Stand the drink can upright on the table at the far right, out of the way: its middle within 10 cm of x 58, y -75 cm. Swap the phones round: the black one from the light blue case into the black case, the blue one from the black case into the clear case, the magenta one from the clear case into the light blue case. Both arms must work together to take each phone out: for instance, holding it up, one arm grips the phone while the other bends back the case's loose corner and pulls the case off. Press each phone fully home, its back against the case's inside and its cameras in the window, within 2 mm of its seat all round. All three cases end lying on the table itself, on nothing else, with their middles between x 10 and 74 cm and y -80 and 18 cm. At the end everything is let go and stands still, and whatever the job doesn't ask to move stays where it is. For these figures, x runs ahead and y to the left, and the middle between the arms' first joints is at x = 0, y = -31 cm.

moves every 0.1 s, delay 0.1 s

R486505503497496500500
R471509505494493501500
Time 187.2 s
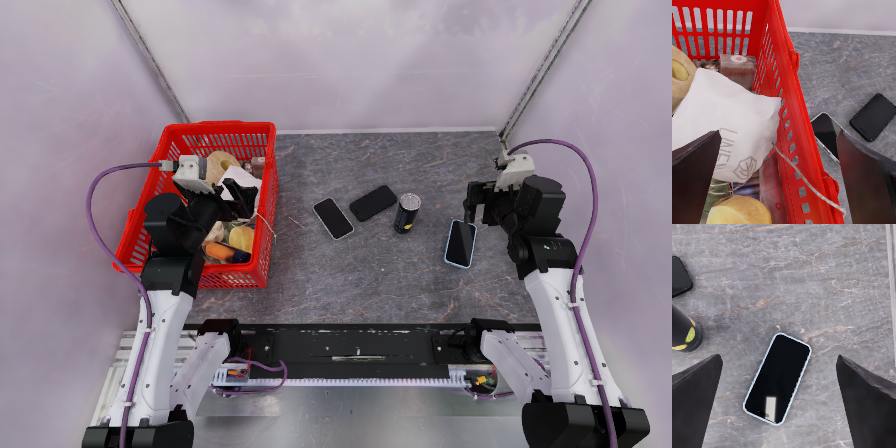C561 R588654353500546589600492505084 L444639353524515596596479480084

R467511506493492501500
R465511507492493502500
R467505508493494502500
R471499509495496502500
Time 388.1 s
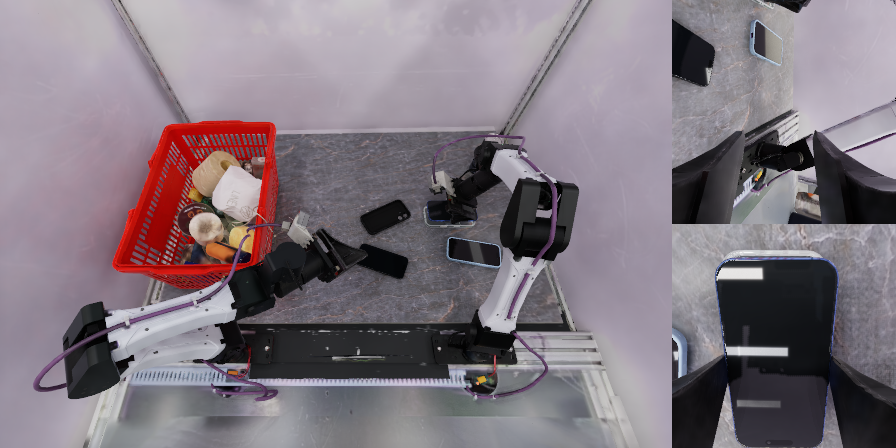C561 R584705374452588501502500600072 L512661320573531561540408500048

R496506496497500501490
R496505496497500501490
R496505496497500501490
R497505496497500501490
R498504496
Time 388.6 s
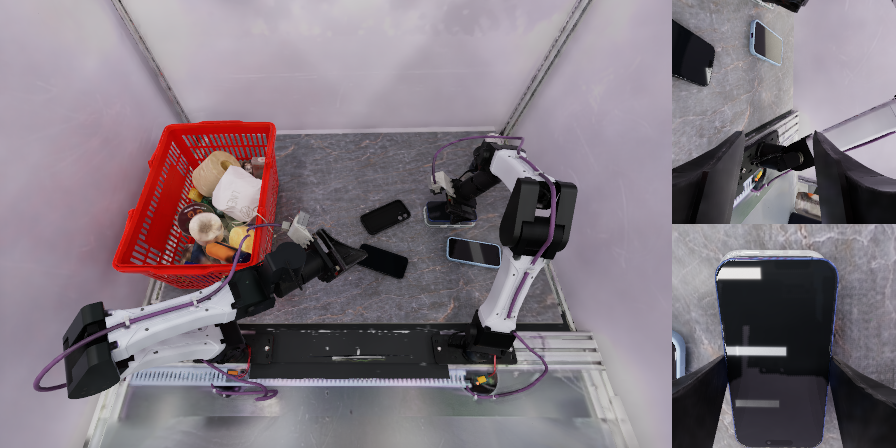C561 R584706374452588500502501600072 L512661320573531561540408500048

R498502497
R498500498
R498500499
hold
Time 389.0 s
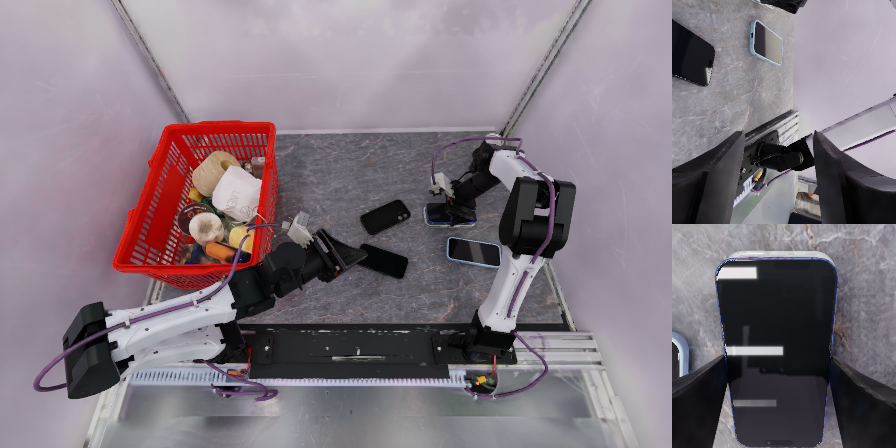C561 R584707373452588498502503600072 L512661320573531561540408500048

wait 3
R499500500500500500514
R499500500500500500509
R499500500500500500509
hold
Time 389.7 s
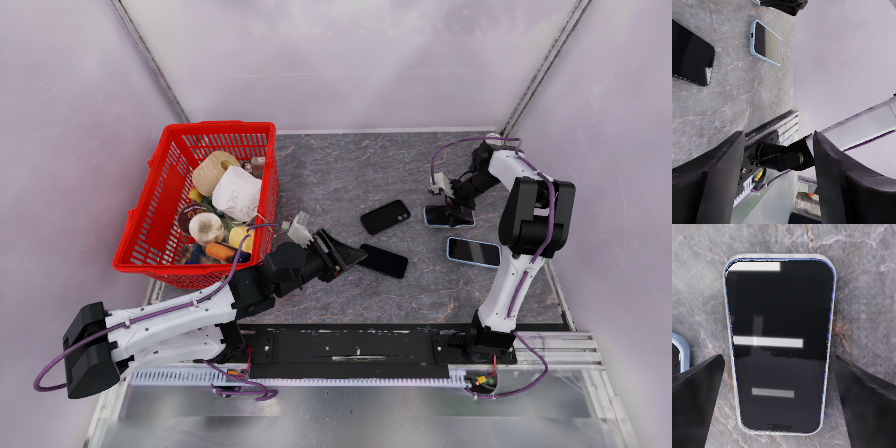C561 R583707373452588498502503600081 L512661320573531561540408500048

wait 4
R501494500502500500500
R502489499504499499500
R502489500504499499500
R502489500504499499500
R501490499504499499500
R502490499504499499500
R502490499504499499500
R502491500503499499500
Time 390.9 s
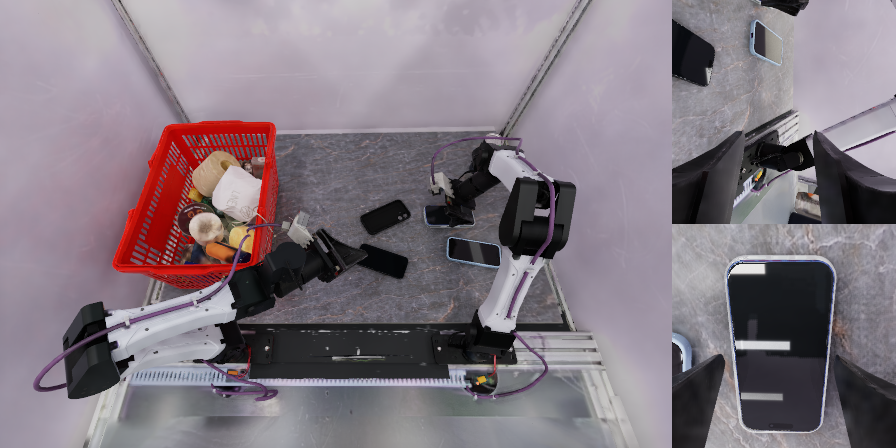C561 R583705373452588499503502600081 L512661320573531561540408500048

R501496500
hold
R501504499
R501503499
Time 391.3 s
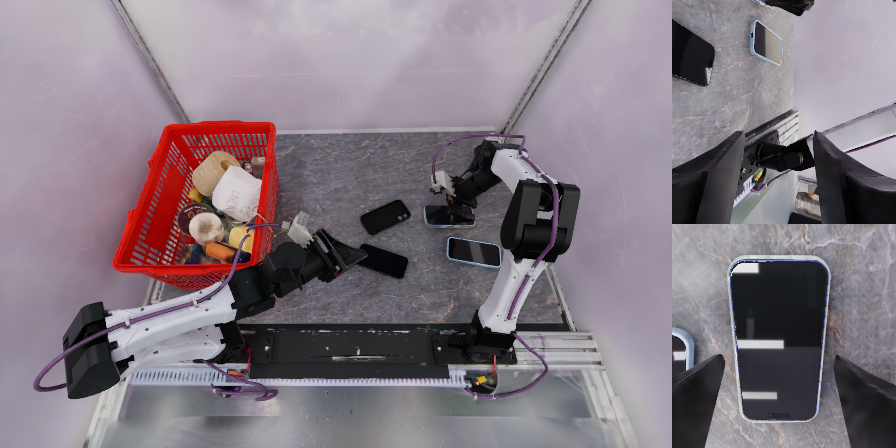C561 R583703373452588501502500600081 L512661320573531561540408500048

R500503500
R500503500
R501503500
R501502500
R501502500
R500502500
R501502500
R501503500499500500460
R501504500499500500460
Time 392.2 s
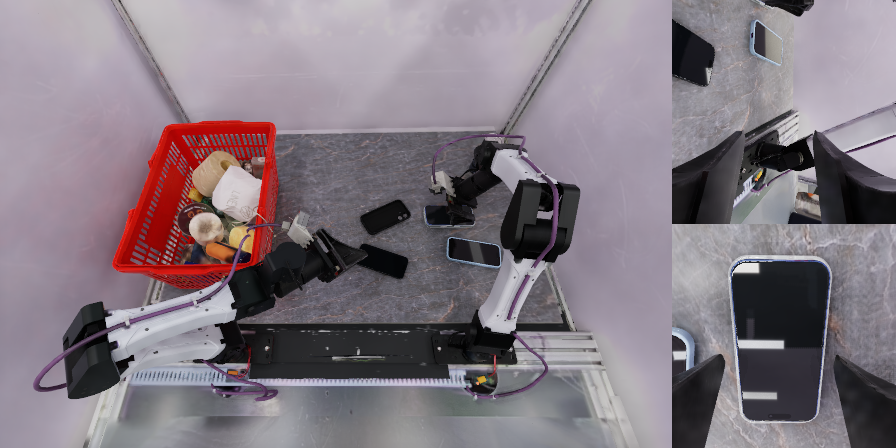C561 R583703373452588501501500600075 L512661320573531561540408500048

R501506500499500500471
R500507500
R500510500498500500500
R500514500497500500500
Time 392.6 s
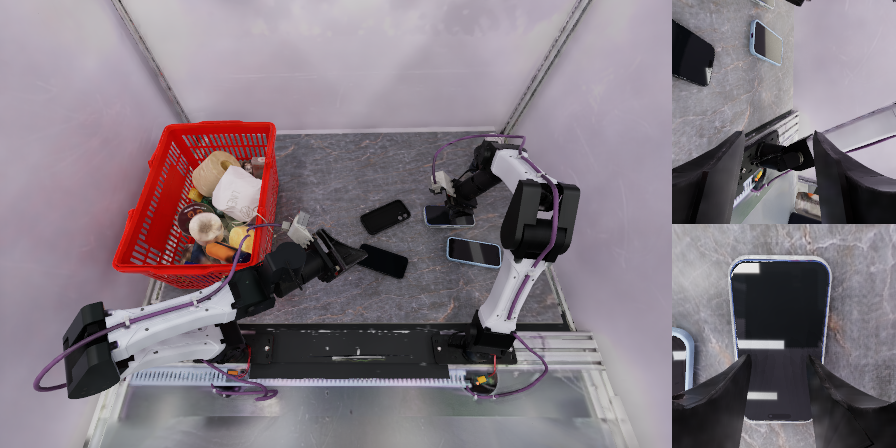C561 R583703373452588501501500600041 L512661320573531561540408500048

R500516500496500501500
R501517500495500501500
R501513501497500500500
R500510502498500500500
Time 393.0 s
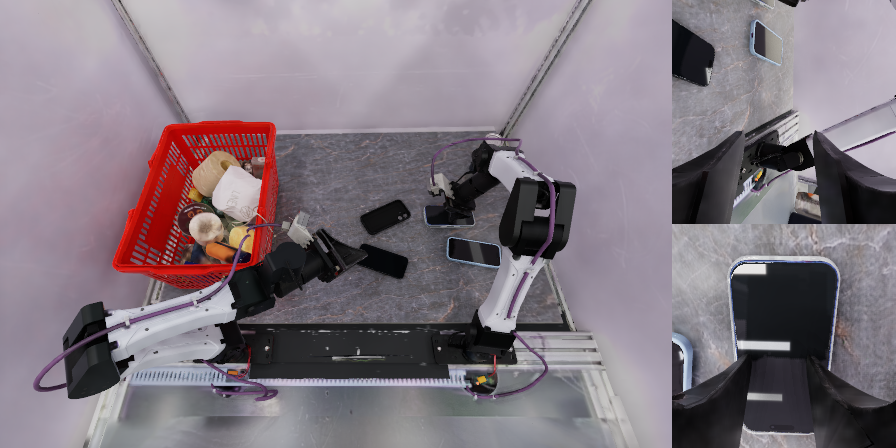C561 R583707372452587498501503600041 L512661320573531561540408500048

R500510503498500500500
R501510503
R501508503
R501508503
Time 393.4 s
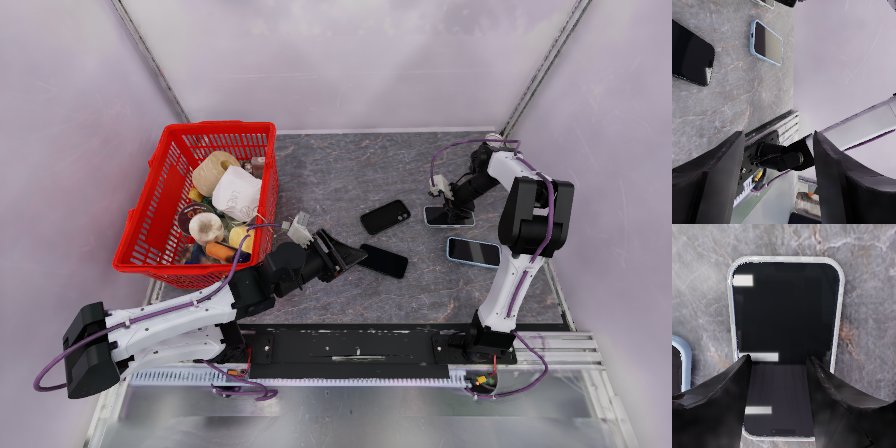C561 R583708372451587497501504600040 L512661320573531561540408500048

R501508503
R501508503
R501508503
R501508503
R500507502
R500507501
R501507501
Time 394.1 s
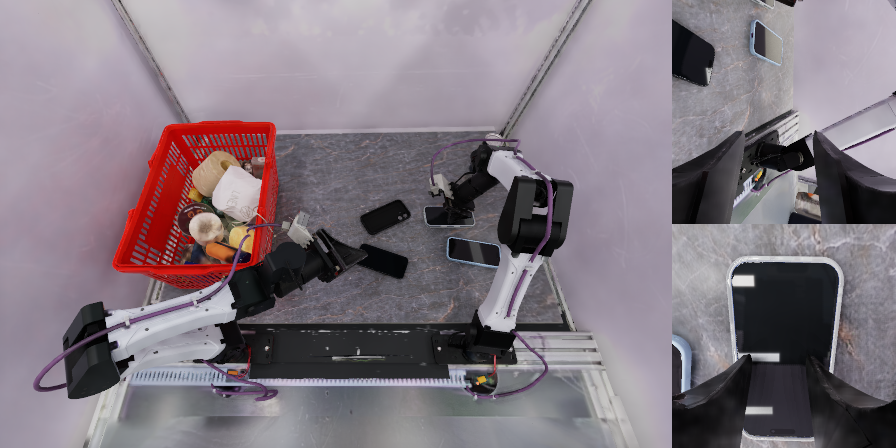C561 R583708372451587496501505600040 L512661320573531561540408500048

R501507501
R501507501
R500507501
R501507501
R501500501501500500500
R501492501503500499500
R500485501505500499500
R500479501507500499500
R501473501508500499500
R501468500510500499500
R493462495510501499540
R486459490510502500540
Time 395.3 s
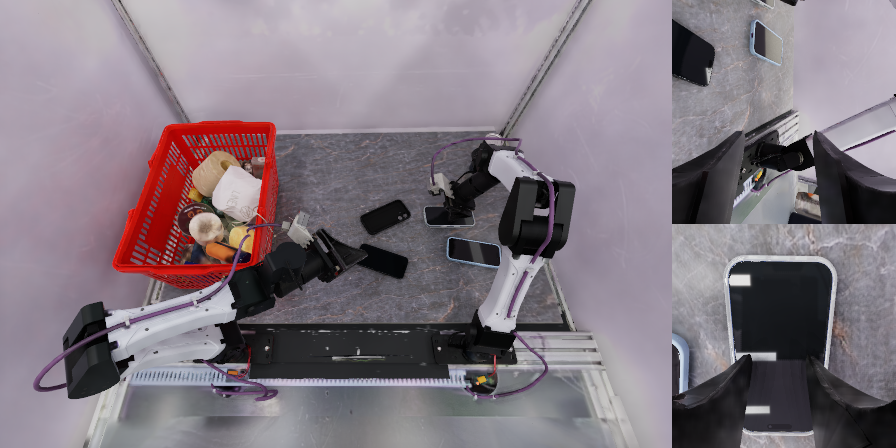C561 R583706373452588499501502600046 L512661320573531561540408500048

R475461484508504501532
R466464480507506503506
R460468477505508504500
R471473484505507504500
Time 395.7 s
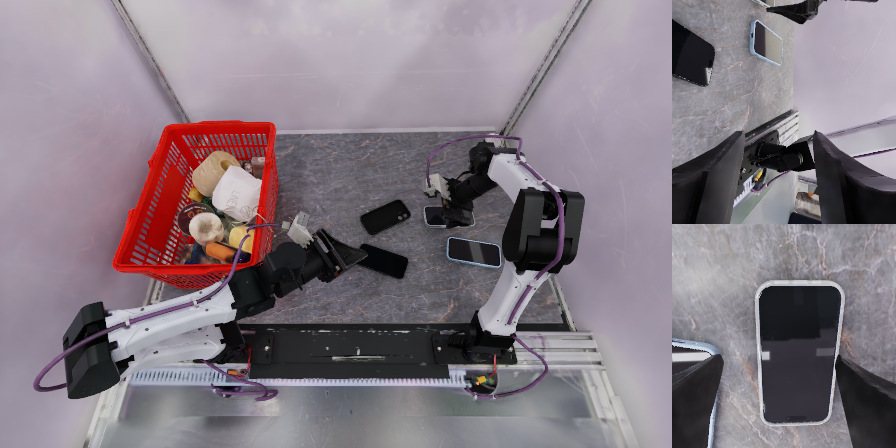C561 R577699367452588503502498600083 L512661320573531561540408500048

R471475486505508505500
R468478485505509506500
R461480477504510507500
R467478483505508507500
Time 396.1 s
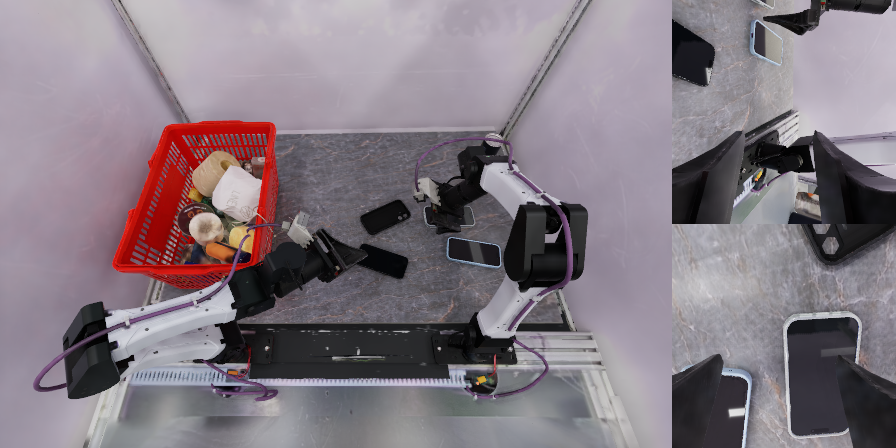C561 R568696361452588506508497600084 L512661320573531561540408500048

R467478486506508508500
R466482486506509508500
R460486480505510508500
R466485484505507507500
